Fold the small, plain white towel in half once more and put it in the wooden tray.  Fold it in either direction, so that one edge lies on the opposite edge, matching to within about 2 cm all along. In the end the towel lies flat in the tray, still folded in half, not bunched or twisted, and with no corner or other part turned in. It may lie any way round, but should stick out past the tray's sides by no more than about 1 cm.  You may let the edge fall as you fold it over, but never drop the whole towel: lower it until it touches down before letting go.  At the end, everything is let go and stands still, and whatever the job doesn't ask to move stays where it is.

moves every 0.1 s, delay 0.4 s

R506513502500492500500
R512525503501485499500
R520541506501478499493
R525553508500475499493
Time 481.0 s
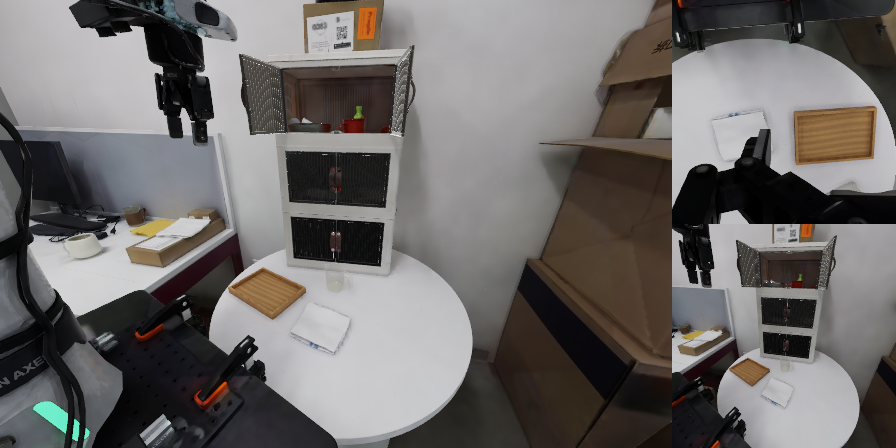C523 R437508363490600502420491559087e392432253

R529563510500474499493
R532569511500473499500
R534575512500472499494
R536578513499472499500
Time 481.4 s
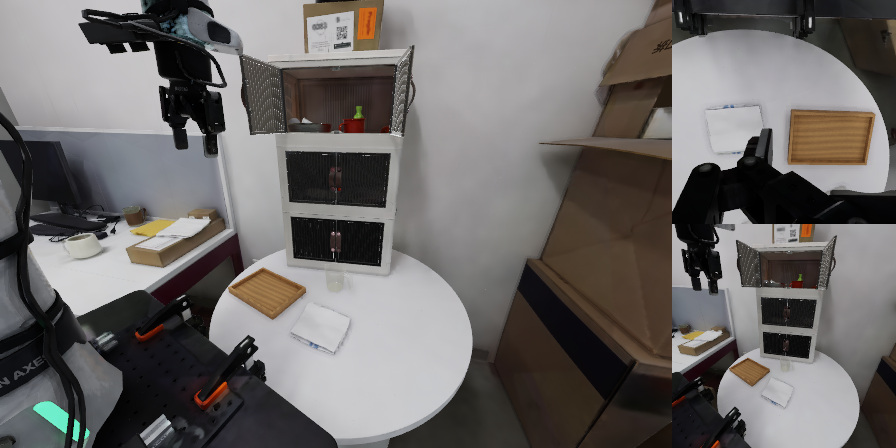C523 R440514364491600502412491548082e395430255

R537580514499472499494
R538582514498472499500
R540583514498473499495
R541584515498473498500
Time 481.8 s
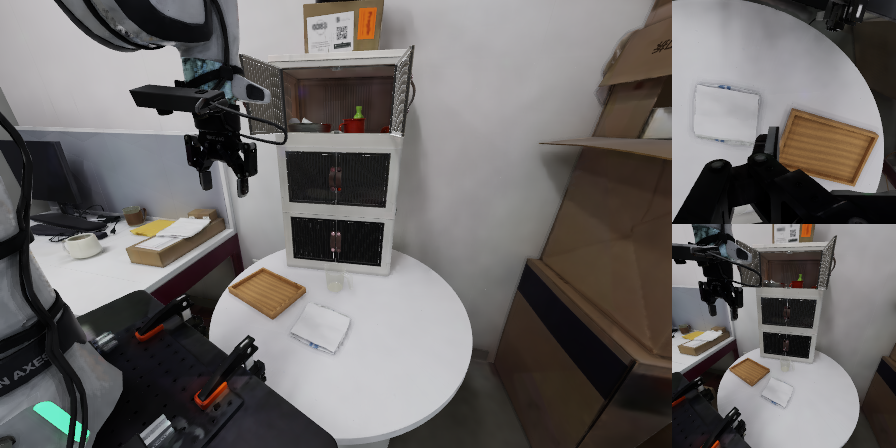C523 R449534366492600502403492523075e404423267

R543583516498472498495
R543584518499472498500
R542584519499473499494
R543585519499473499500
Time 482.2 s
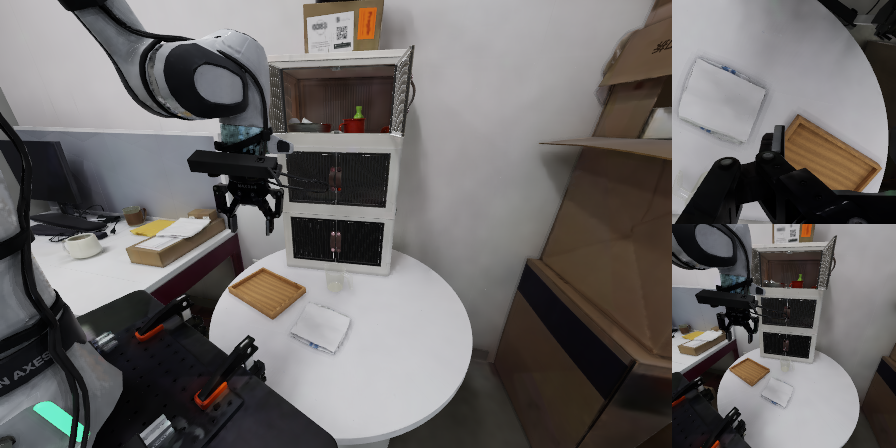C523 R458556369493600501400493496069e417418289

R541585519499473498493
R540585518500474499500
R534584517501474499495
R531582515501474499500
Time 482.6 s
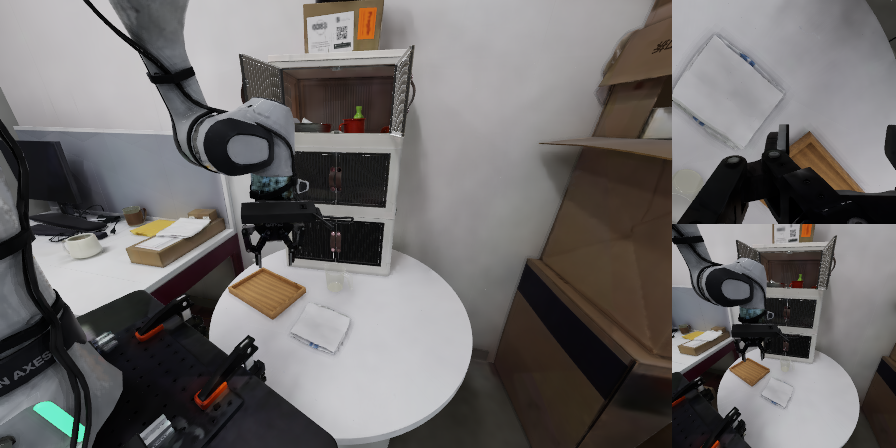C523 R469578371495600500405495469062e431422317

R524576514502474499495
R518571513502474499500
R512562511502473499494
R509554510503473499500
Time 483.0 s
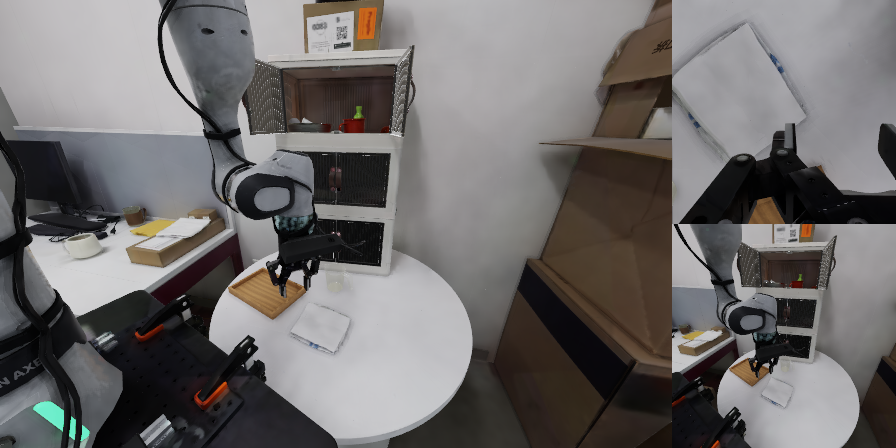C523 R478601374497600498417496445056e445437338

R507544509503473499493
R506537509503473499500
R506524508503481499500
R506514507502489499500
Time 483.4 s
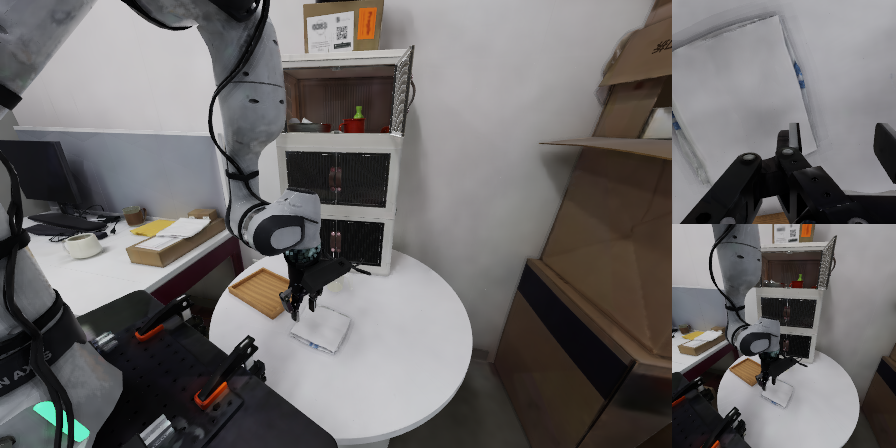C523 R482620375499600497434497425050e456453348

R507506506502494500500
R507502506502497500500
R507500505502498500500
R505501504
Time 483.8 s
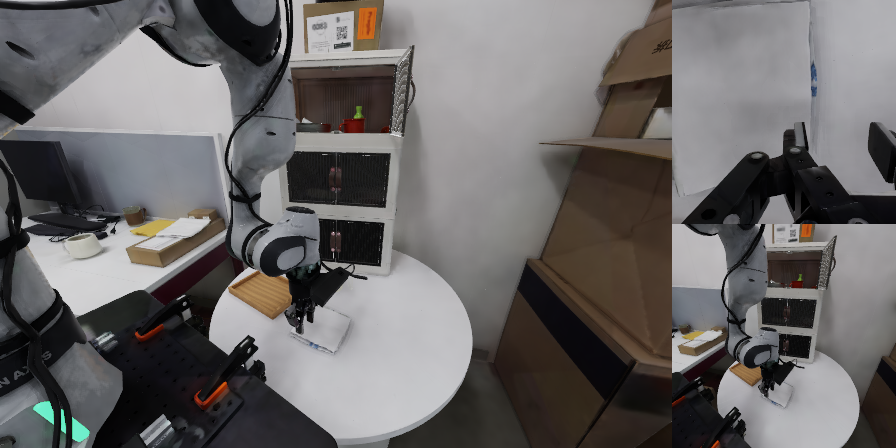C523 R482630376499600498452498412045e460463352

R503501503
R501501502
R500501502
hold
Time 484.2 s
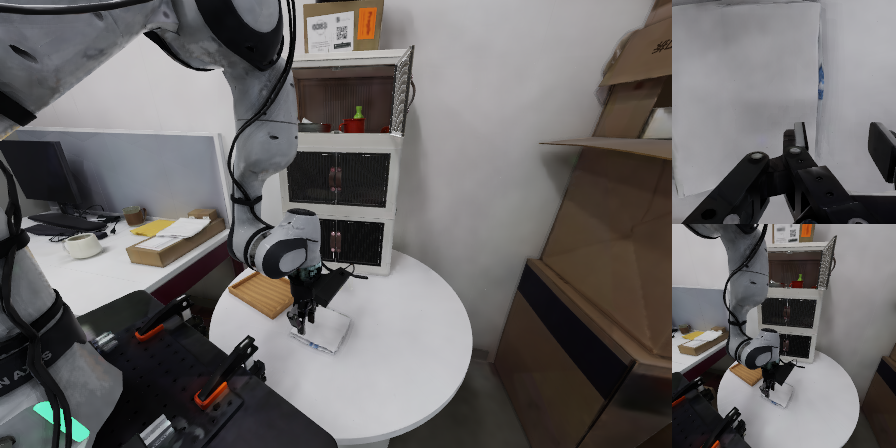C523 R483631377500600499455499411045e461464352

hold
hold
hold
hold
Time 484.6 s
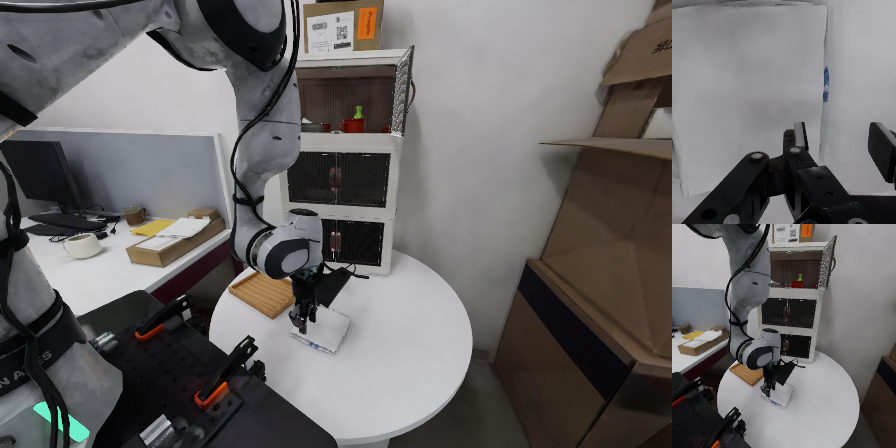C523 R484631377499600500456500410045e462464352

hold
R503510497500497499500
R505520494500494499500
R505529494500495499500
R506534494499497499500
R506532496
R505528498
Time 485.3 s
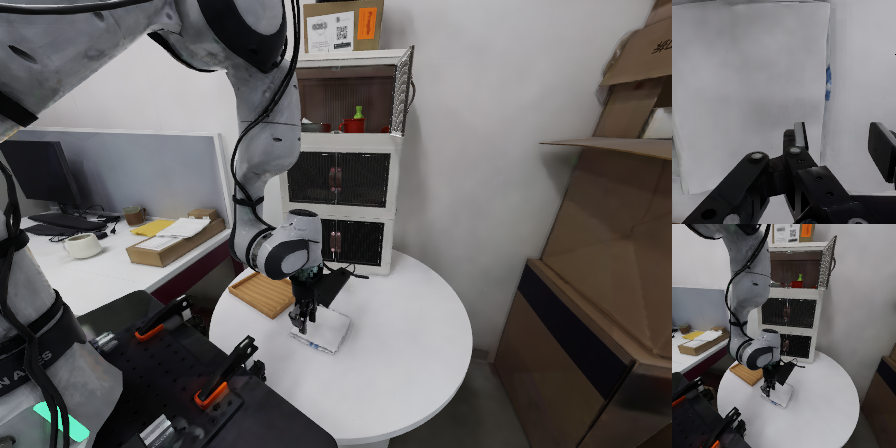C523 R484632377500600501457500410045e463466352

R505523500
R505518500
R505515500
R505514499
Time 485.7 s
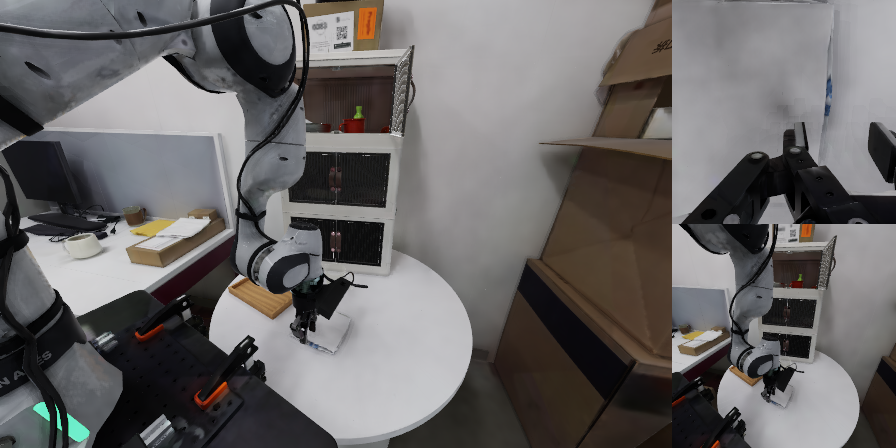C523 R484640376499600500460500409045e465473354

R505514499
R504514498
R504512498499500499460
R504511497499500499460
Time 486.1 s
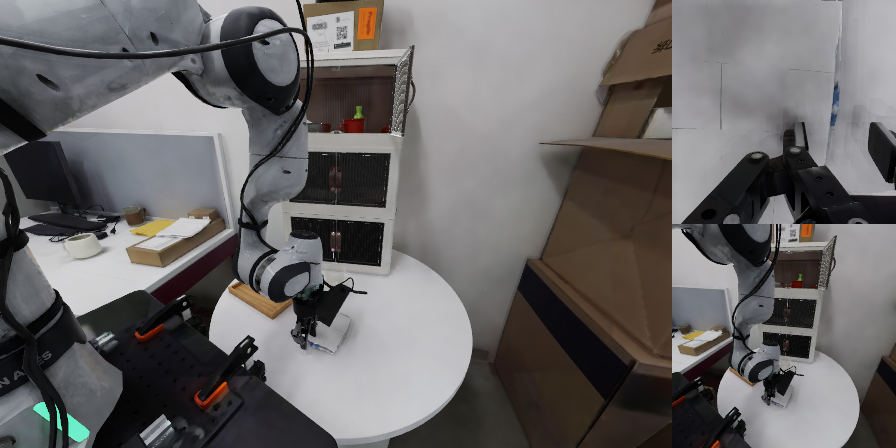C523 R484645376500600500460500408045e466478355

R503511496499500500460
R500512492498500500468
R498512490498500501477
R498512491498500501486
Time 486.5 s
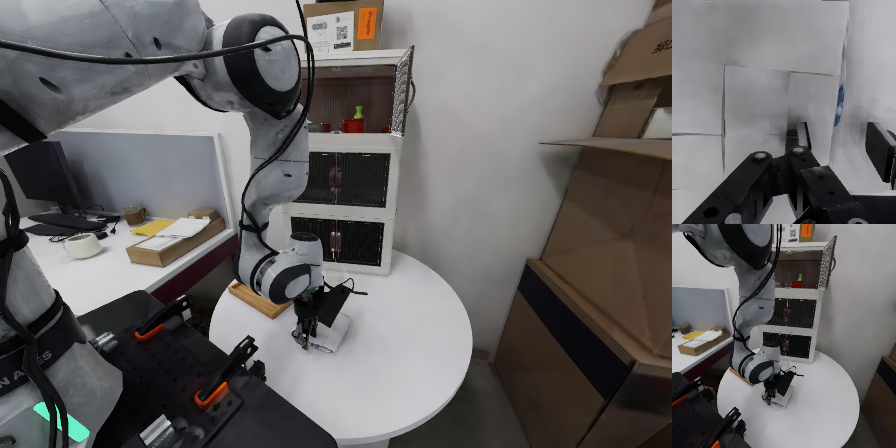C523 R485646377500600501460501408037e466479355

R499512493498500500491
R499512493498500500491
R499512493498500500491
R499512493
